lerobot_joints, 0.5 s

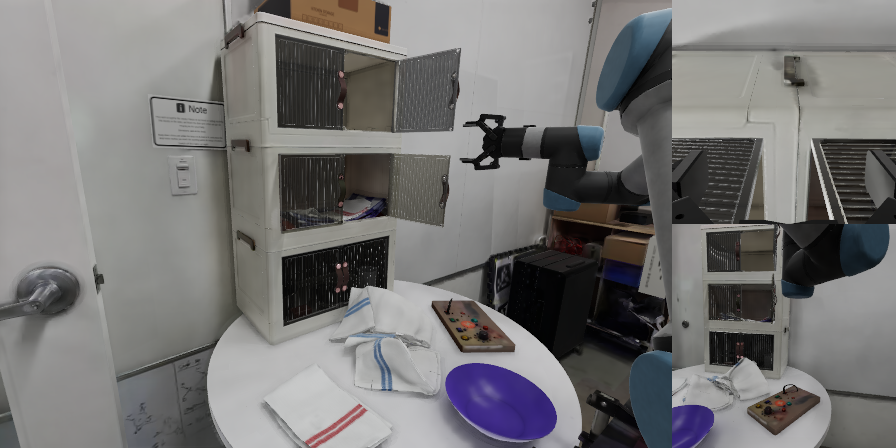R joints -233 -54 85 -211 -24 90, 702 -329 550, 97 23 0, 0 -1 -100, 85. Camera 130 501 538, 80 -55 -23, -57 -82 1
{"j1.pos": -232.8, "j2.pos": -54.2, "j3.pos": 84.6, "j4.pos": -210.8, "j5.pos": -24.1, "j6.pos": 90.2, "grip.pos": 99}

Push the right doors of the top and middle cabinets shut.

{"j1.pos": -228.9, "j2.pos": -54.1, "j3.pos": 84.2, "j4.pos": -210.6, "j5.pos": -28.0, "j6.pos": 90.2, "grip.pos": 100}
